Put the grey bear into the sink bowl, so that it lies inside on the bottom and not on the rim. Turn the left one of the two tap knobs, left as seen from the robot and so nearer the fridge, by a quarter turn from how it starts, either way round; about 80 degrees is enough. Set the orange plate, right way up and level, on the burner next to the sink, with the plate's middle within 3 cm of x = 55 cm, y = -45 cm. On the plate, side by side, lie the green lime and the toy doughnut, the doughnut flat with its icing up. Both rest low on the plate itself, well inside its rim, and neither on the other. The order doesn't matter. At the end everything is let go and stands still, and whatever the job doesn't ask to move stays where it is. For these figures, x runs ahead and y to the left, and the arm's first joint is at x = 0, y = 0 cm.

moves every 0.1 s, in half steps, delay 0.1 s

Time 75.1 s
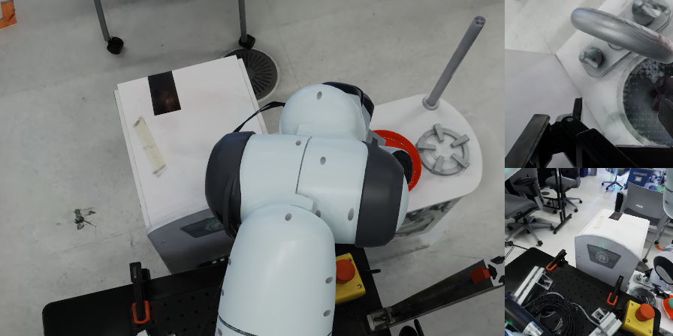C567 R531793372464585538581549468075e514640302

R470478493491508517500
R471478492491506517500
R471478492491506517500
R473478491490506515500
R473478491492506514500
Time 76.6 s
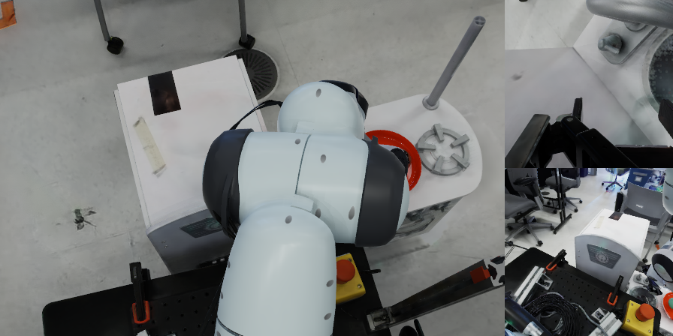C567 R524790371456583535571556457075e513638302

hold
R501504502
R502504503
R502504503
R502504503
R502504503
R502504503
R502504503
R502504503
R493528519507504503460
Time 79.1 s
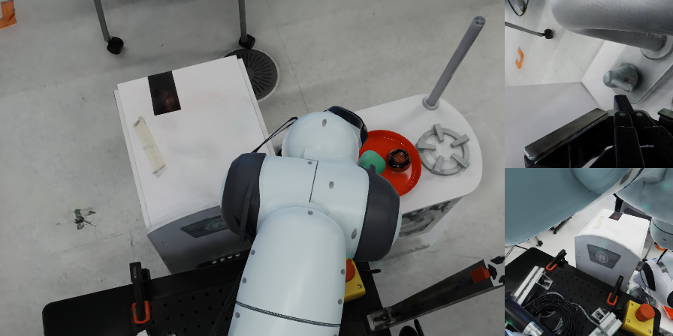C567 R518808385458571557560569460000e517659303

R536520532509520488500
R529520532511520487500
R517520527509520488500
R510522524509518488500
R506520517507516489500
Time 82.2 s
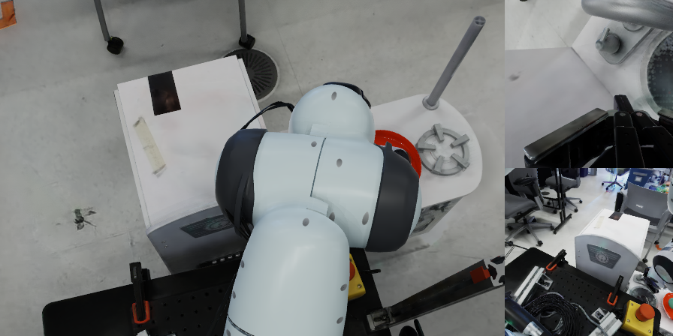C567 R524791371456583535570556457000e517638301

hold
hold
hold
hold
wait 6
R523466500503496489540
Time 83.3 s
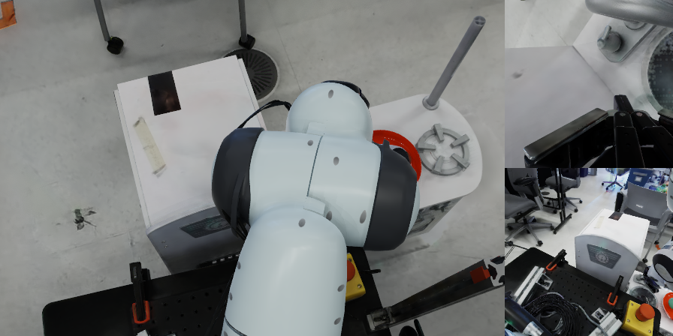C567 R524790371456583535571556456000e516636301

R546428498504494476540
R567392495507490465540
R574366490509488457540
R570354484509486453540
R568354477507486454540
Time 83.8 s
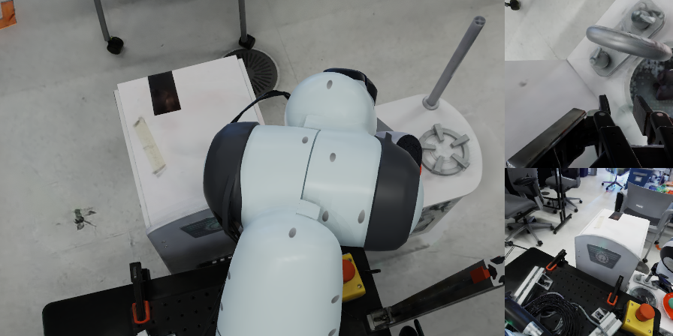C567 R535778373467587537579547461034e514628298

R565358472506486452540
R567362471505486455540
R544402473503490466531
R520440476501492478522
R506472480499494487514
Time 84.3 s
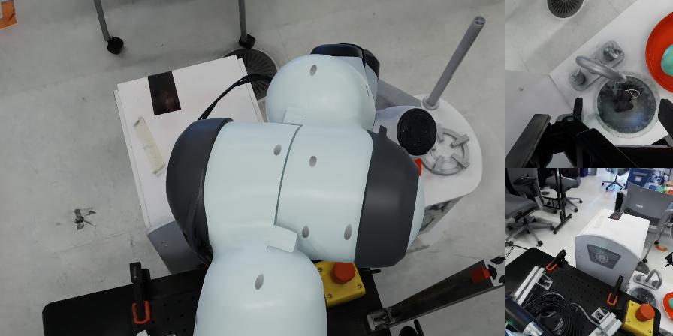C567 R547755371486591540590528467079e508611291

R504492484499496491505
R504496488499496491500
R505494492499498491500
R503492498500498493500
R500492500
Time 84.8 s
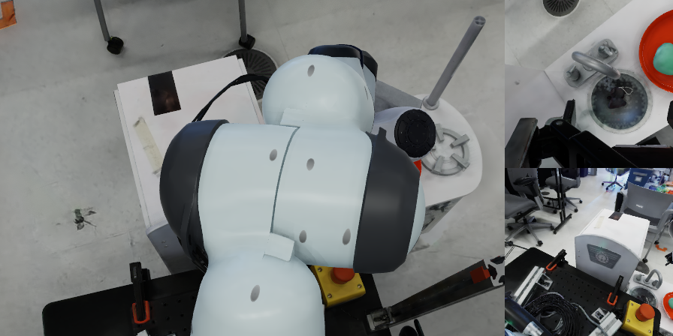C567 R547754369489591539592525468087e507609289

R498492501
R500494500
hold
hold
hold
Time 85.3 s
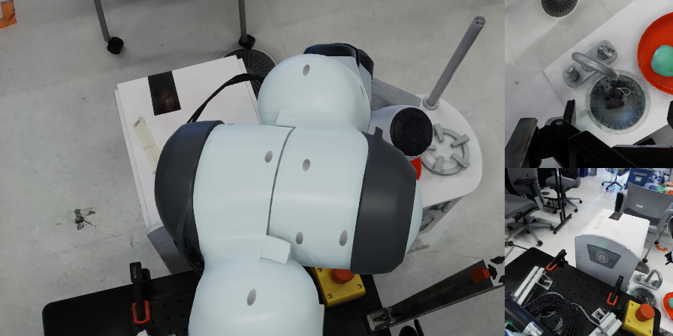C567 R547753369490592539592523469087e506608289

hold
hold
hold
hold
hold
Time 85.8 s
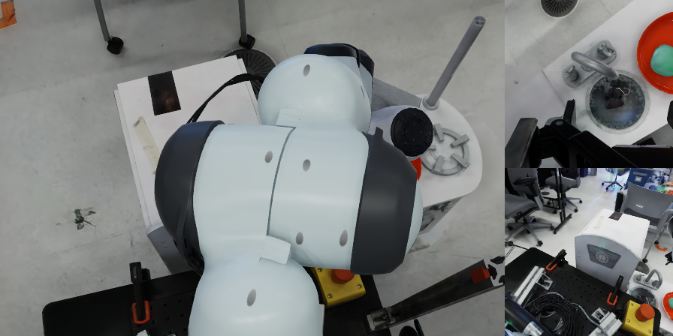C567 R547753369490592539592523469087e506608289

hold
hold
hold
hold
hold
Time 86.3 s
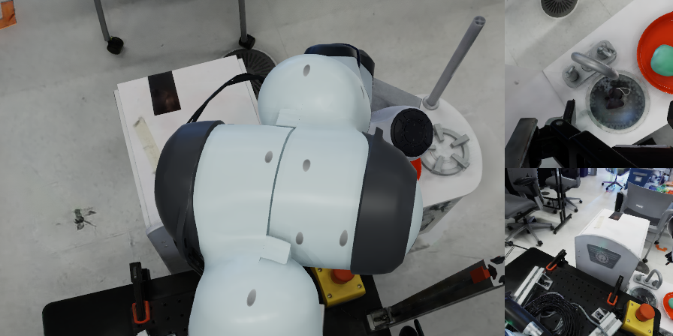C567 R547753369490591539592523469087e506608289

hold
hold
hold
hold
hold
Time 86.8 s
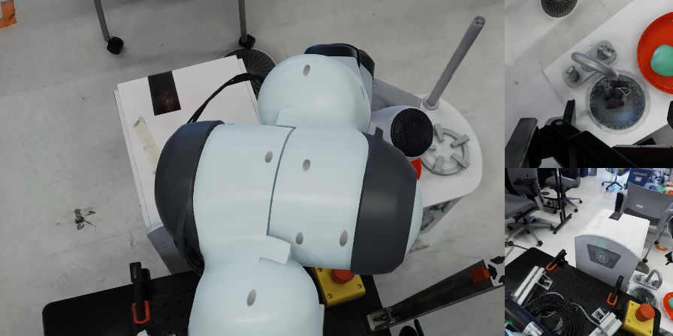C567 R547753369490591539592523469087e506608289

done
